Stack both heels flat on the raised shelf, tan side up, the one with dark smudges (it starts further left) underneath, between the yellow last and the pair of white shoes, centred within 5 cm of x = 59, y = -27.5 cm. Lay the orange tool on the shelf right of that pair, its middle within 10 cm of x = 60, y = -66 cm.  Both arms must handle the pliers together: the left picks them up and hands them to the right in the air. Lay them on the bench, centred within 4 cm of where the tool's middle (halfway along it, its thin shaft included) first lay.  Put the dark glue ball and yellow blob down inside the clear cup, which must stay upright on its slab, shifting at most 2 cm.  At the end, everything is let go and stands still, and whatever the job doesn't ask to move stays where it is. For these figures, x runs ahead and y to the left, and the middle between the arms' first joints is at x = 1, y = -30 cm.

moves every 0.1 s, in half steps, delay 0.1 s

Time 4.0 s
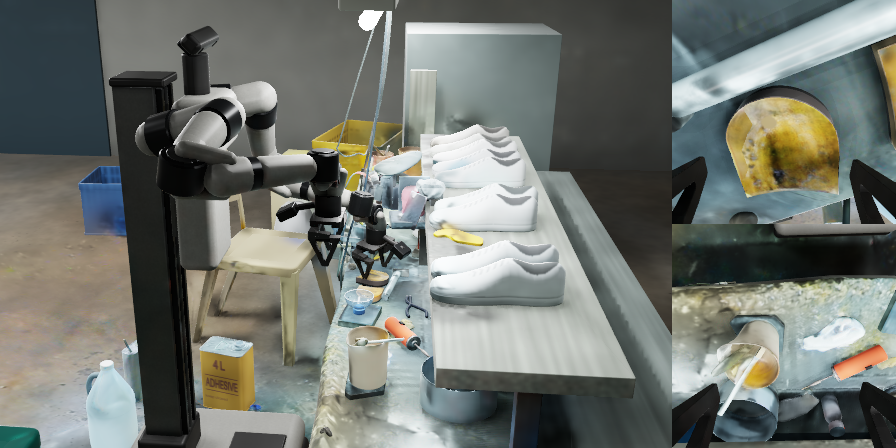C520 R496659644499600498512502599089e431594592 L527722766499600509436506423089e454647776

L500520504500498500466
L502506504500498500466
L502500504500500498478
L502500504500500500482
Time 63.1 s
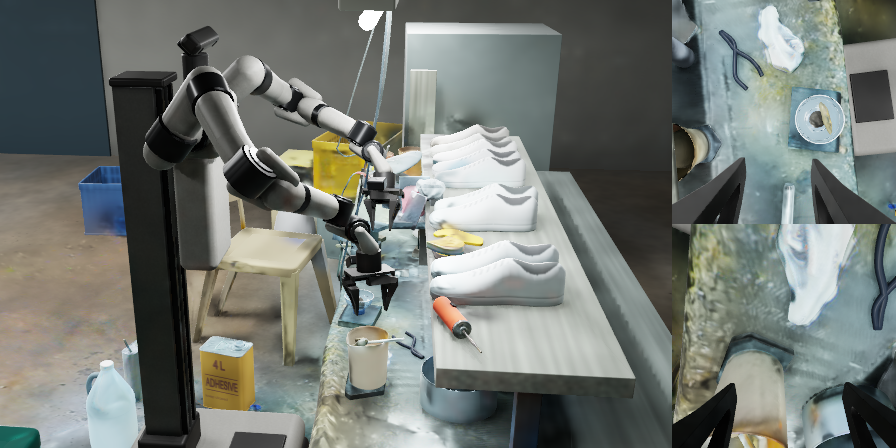C520 R520696653505599486595499532067e460600611 L529669712494587452403506523040e466600794

hold
hold
hold
hold
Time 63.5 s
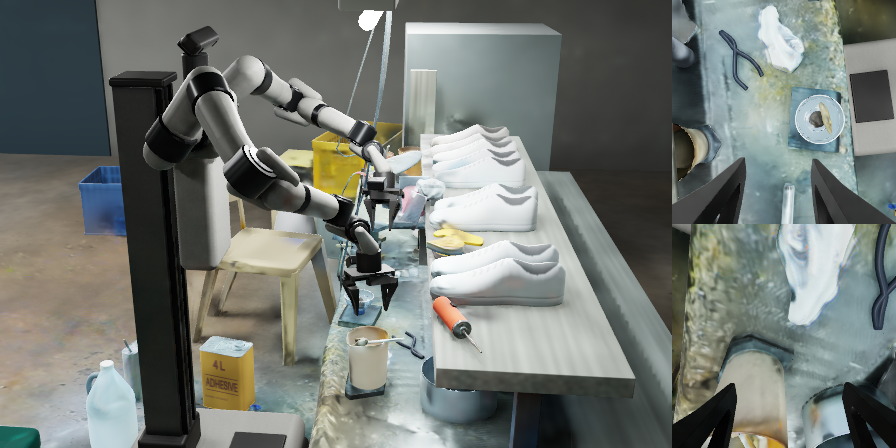C520 R520696653505599486595499532067e460600611 L529669712494587452403506523040e466600794

hold
hold
hold
hold
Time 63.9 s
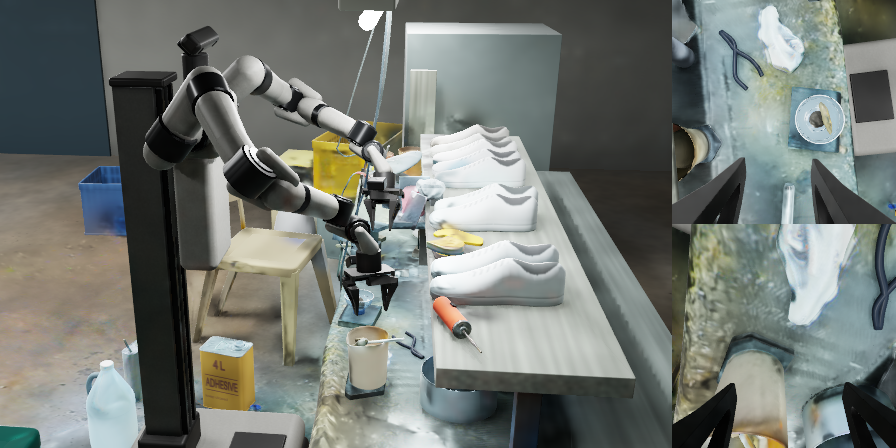C520 R520696653505599486595499532067e460600611 L529669712494587452403506523040e466600794

done
